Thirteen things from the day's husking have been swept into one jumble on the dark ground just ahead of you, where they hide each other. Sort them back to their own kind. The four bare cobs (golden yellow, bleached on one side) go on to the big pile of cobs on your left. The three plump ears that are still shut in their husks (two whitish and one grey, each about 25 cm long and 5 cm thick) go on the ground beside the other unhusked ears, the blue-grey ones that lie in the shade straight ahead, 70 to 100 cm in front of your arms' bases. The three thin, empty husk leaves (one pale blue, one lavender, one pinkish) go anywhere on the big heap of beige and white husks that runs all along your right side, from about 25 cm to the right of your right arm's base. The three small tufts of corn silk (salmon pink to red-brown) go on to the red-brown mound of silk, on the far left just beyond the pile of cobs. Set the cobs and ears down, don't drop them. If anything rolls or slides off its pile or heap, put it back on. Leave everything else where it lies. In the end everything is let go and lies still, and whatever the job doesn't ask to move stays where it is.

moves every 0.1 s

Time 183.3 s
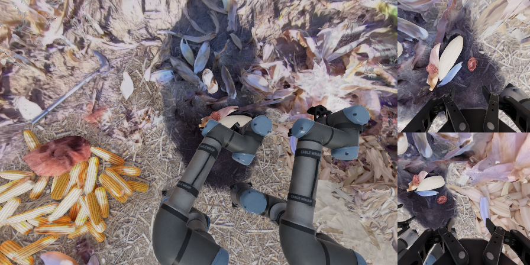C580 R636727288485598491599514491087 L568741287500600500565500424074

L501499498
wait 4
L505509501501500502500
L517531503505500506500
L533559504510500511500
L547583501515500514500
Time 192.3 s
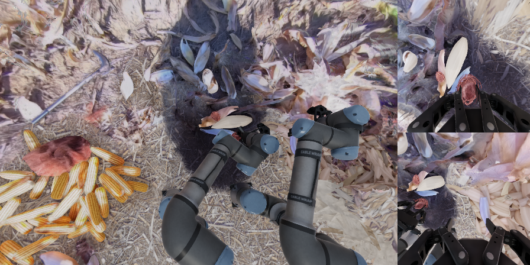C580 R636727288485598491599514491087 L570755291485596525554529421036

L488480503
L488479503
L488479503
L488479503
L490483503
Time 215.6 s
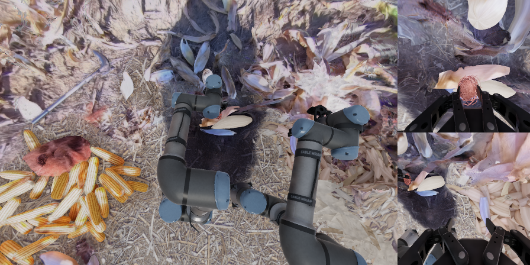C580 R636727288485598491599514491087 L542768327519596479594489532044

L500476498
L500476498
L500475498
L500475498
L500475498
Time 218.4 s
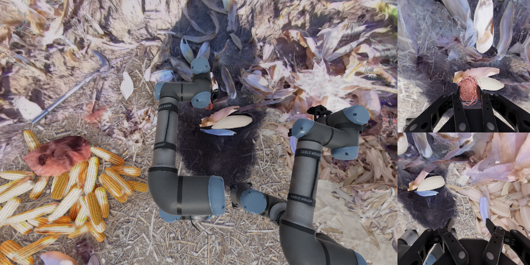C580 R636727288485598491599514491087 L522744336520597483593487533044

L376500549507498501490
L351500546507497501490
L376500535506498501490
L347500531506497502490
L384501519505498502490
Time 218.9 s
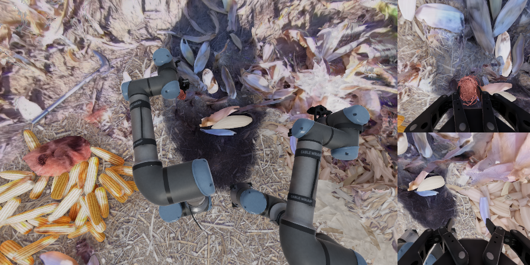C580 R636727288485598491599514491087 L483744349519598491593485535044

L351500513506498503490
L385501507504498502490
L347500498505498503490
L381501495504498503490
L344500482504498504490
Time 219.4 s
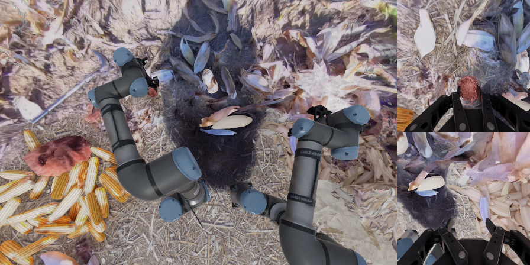C580 R636727288485598491599514491087 L443743351517599496592486536044

L379501482503498503490
L344500465504498505490
L379501469503499504490
L347500448503498505490
L382501456502498504490
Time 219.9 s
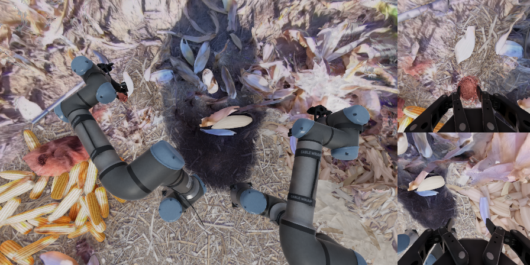C580 R636727288485598491599514491087 L402743342513599500592488537044

L354500433502498505490
L388501445501498504490
L364500421501498505490
L397501436501499503490
L377501412500498504490
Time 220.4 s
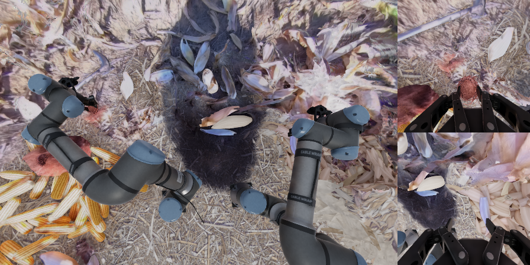C580 R636727288485598491599514491087 L365743323508600502592492539044

L408501430500499503490
L392501406500498504490
L419501426499499503490
L408501406499498504490
L431501427499499503490
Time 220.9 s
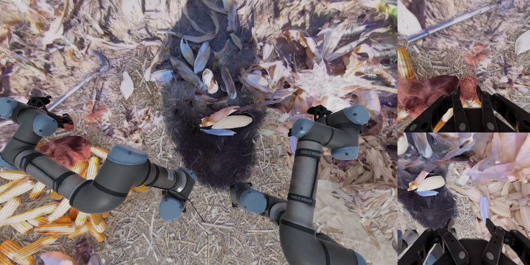C580 R636727288485598491599514491087 L336742299504600502591495540044

L424501410499498503490
L424501400499498503490
L440501418499499503490
L443501416498499503490
L453501425
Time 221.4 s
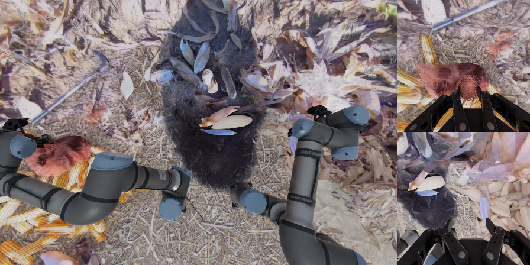C580 R636727288485598491599514491087 L316742274501600501591499542044

L463501439
L474501456
L484502473
L492502485
L496502492
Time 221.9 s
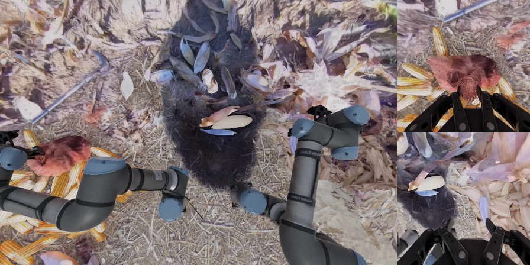C580 R636727288485598491599514491087 L309742261500600500591500542044

L498502496
L499502498
L499502499
hold
hold
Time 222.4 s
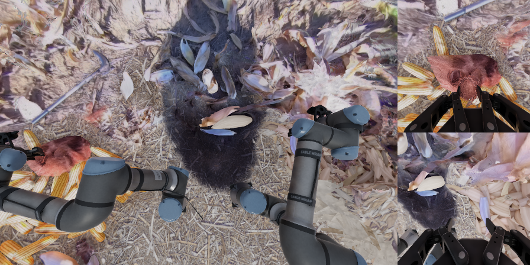C580 R636727288485598491599514491087 L308743260500600500591500542044

hold
L501506500
L501511500
L501517500
L501522500
L501524500
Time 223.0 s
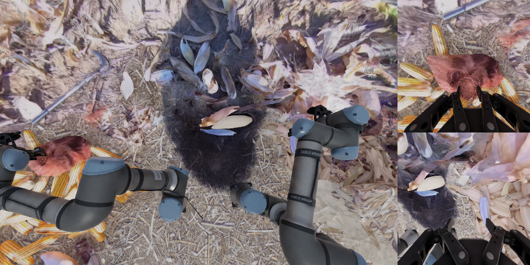C580 R636727288485598491599514491087 L308746260500600500591500542044

L500525500
L500525500
L500520500
L501516500
L501513500
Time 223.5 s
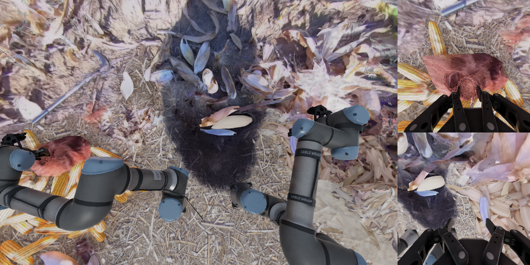C580 R636727288485598491599514491087 L308752260500600500591500542044

L501511500
L501510500
L501509500
L500509500
L500507500500499500522
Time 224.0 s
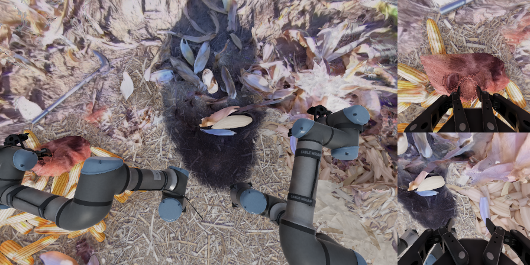C580 R636727288485598491599514491087 L308755260500600500591500542044

L500505500500499500522
L501503500500499500522
L501502500500499500522
L501501500500500500517
hold
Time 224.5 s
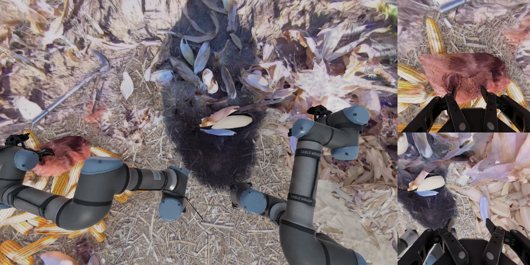C580 R636727288485598491599514491087 L308756260500600500590500543066

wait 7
L500493501
L500488501
L500482500
L499478500
L499476500
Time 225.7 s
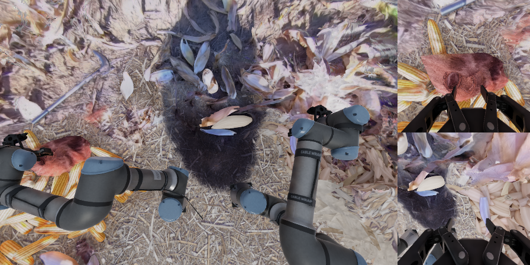C580 R636727288485598491599514491087 L308753260500600500591500542066

L499476500
L500476500
L500476500
L500476500
L500475500
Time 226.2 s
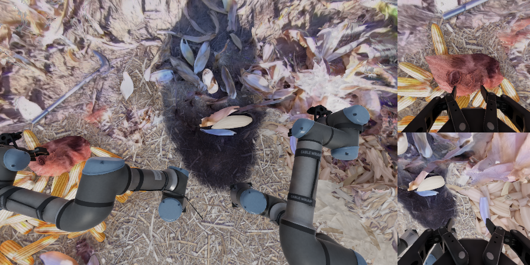C580 R636727288485598491599514491087 L308746260500600500591500542066

L500477500
L500477500500500500508
L499477500500500500508
L499476501500500500508
L499476501500500500508
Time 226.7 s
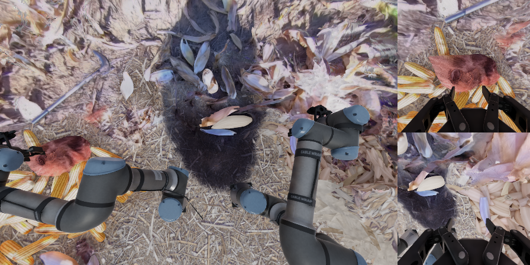C580 R636727288485598491599514491087 L308739260500600500591500542073

L500478500
L500483500
L500489500
L500494500
L500497500
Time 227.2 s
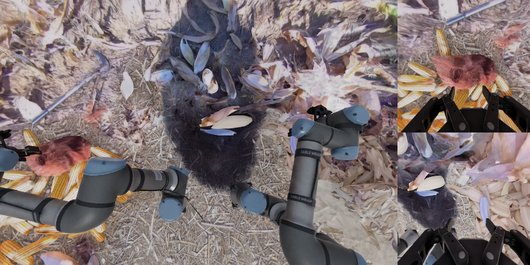C580 R636727288485598491599514491087 L308734260500600500591500542074

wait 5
R499501502500499500500
R496503508500495500500
R492505517500488500500
R485509528500479501500
R478512540500470501500
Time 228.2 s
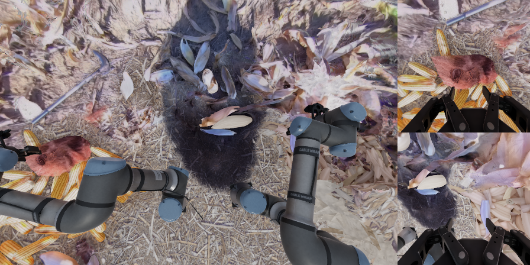C580 R635728291485598489599515500087 L308734260500600500591500542074

R470517551500462502500
R461521560500454502500
R451526566499448503500
R442530571499443504500
R432534573498439505500
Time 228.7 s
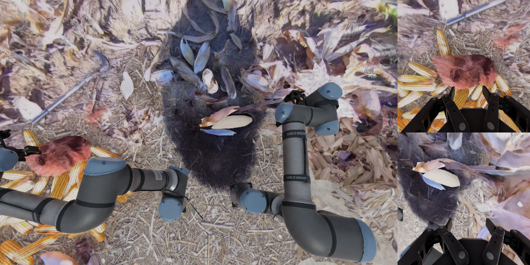C580 R622735309490598483587517545087 L308734260500600500591500542074

R424538573497436505500
R417541570497434506500
R411544566496434506500
R407546560496434507500
R405547553495437507500
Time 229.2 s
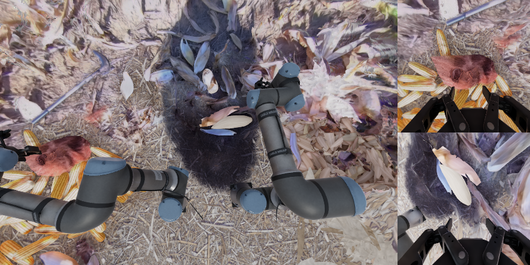C580 R598747329498597475539524589087 L308734260500600500591500542074

R406546546495440507500
R410544538495445506500
R418541530495450505500
R428536523495457505500
R441530517496465504500
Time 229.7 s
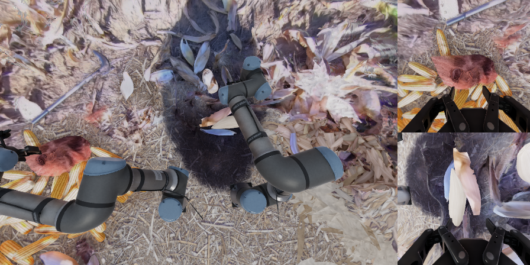C580 R572760340507596471484529594087 L308734260500600500591500542074

R456522511497475503500
R472514507498484502500
R484509504499491501500
R492505502500495500500
R496503502
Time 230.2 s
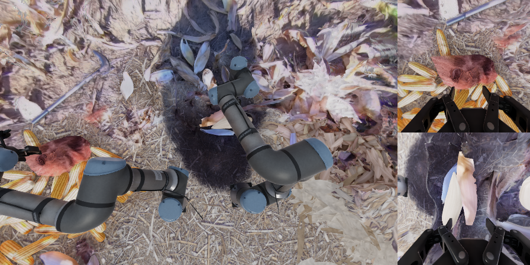C580 R564764342510595471468531590087 L308734260500600500591500542074

R498501501
hold
hold
hold
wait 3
R503505500500503498473
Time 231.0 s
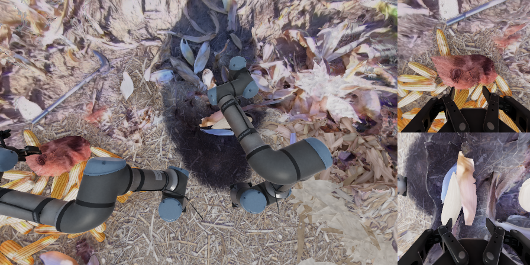C580 R563764342511595471467531589087 L308734260500600500591500542074

R505510501501506497473
R508515501502508495472
R510518501503510494490
R511520502503511493487
R511521502503511493500
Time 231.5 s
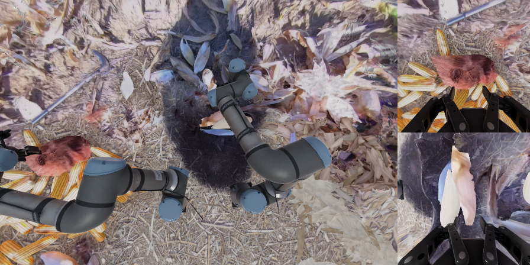C580 R565769343514595472476530592060 L308734260500600500591500542074

R511521502503512492500
R512521502504512492500
R510521500503509494500
R509522498502506496500
R507523496501503498500
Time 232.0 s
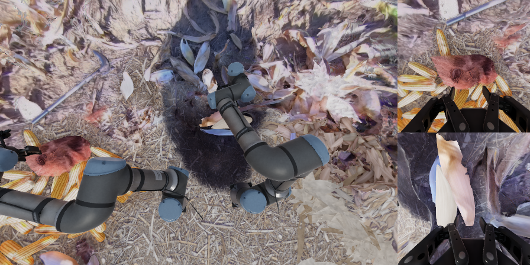C580 R568775343517595474487529595060 L308734260500600500591500542074

R506523494
R505523494
R505523494
R504519495
R504516496
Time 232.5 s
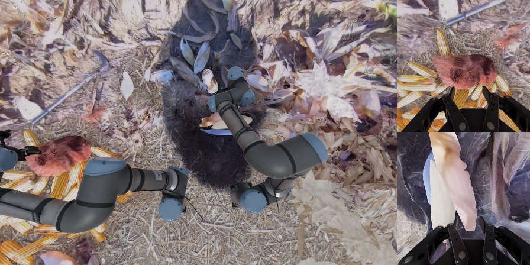C580 R570782341518595474488529595060 L308734260500600500591500542074

R503512497
R503510497
R502509498
R502508498
R502506498
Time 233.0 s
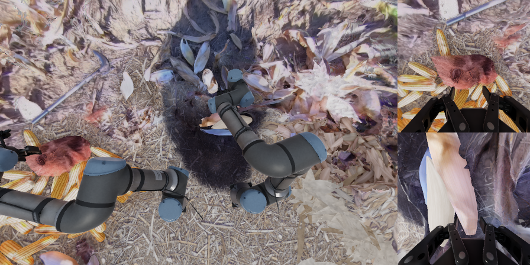C580 R570785340518595474488529595060 L308734260500600500591500542074

R501503499
hold
R501499500
R500498501
R500498501
R500497501500500500491
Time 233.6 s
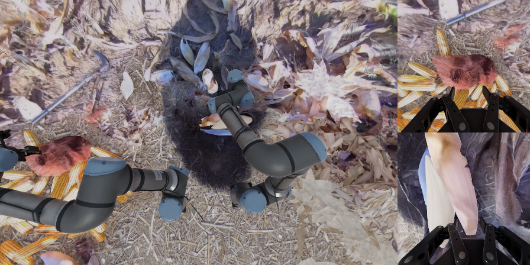C580 R570785340518595474488529595060 L308734260500600500591500542074

R500496501500500500491
R500496502500500500482
R500496502500500500482
R500496502501500500460
R500497502501500500460
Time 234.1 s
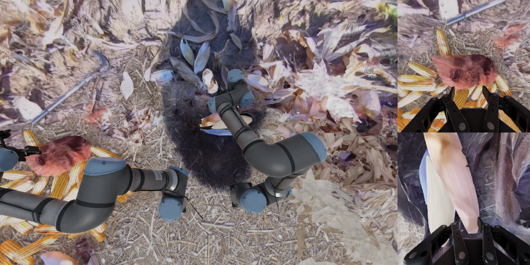C580 R570785340518595473488529595046 L308734260500600500591500542074

R500497501501500500460
R500497501501500500460
R499498501500501500460
R499499500500501500460
hold
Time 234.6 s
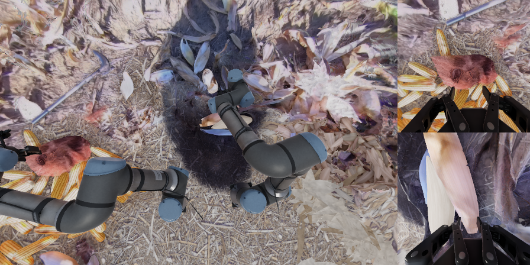C580 R571784340518595474488528595043 L308734260500600500591500542074

hold
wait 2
R496496502
R492492503
R488489504
R485486505
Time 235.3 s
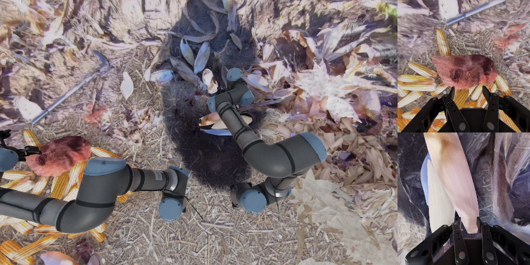C580 R569783341518595474489529595043 L308734260500600500591500542074

R486488505
R485487505
R485486505
R484485506
R483484506
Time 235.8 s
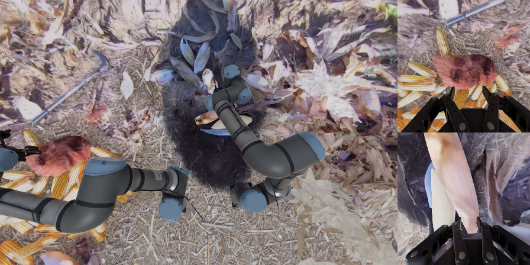C580 R564779342518595474489529595043 L308734260500600500591500542074

R486487505
R490484502
R494482499
R497479497
R499478496
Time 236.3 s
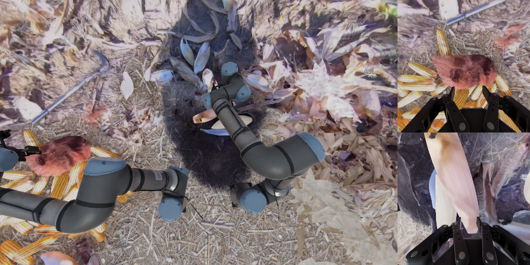C580 R561774343518595474489529595043 L308734260500600500591500542074

R500477496
R500476495
R500478496
R500478495
R500478495
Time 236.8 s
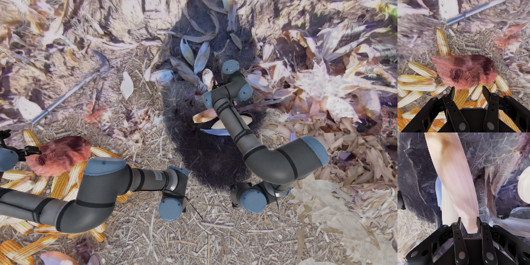C580 R561767342518595474489529595043 L308734260500600500591500542074

R501477495
R501477495
R501476495
R501476495
R500478495
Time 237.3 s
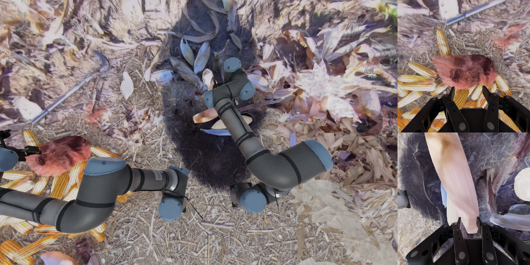C580 R561760340518595474489529595043 L308734260500600500591500542074

R500478495
R500478495
R501477495
R501476495
R501476495
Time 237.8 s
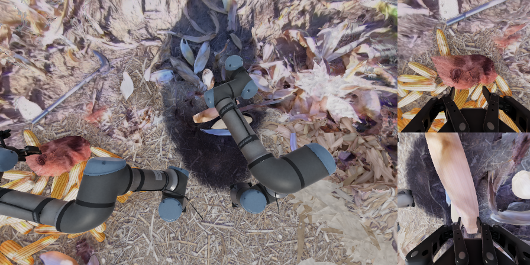C580 R562753339518595474489529595043 L308734260500600500591500542074

R501476495
R500479495
R500484497
R500490498
R500494499
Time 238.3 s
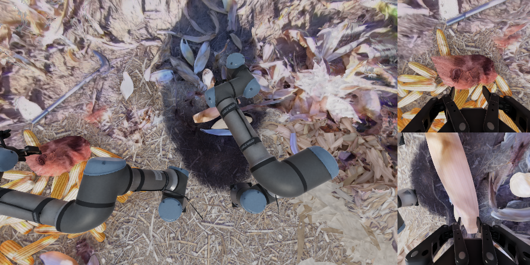C580 R562748337518595474489529595043 L308734260500600500591500542074

R500497499
hold
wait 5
R508499500501502500490
R529494497503508500490
R561486492506519499490
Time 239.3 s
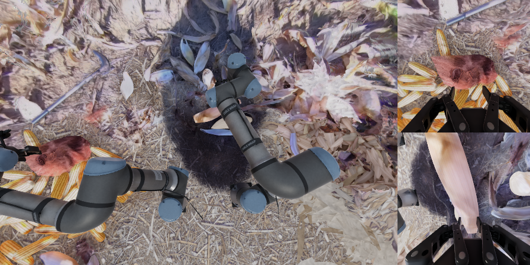C580 R564747337517595474491528596043 L308734260500600500591500542074

R598476483510531498490
R633468468514544496490
R612473471512538497490
R631470453514546495490
R597479461510535497490
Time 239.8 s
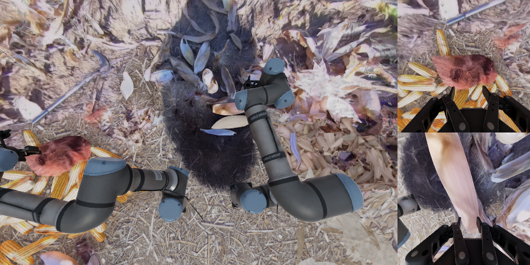C580 R597738330511597481528516595043 L308734260500600500591500542074

R618475440513545495490
R589482451510535496490
R610478426513546495490
R583484440510536496490
R600482413513547494490
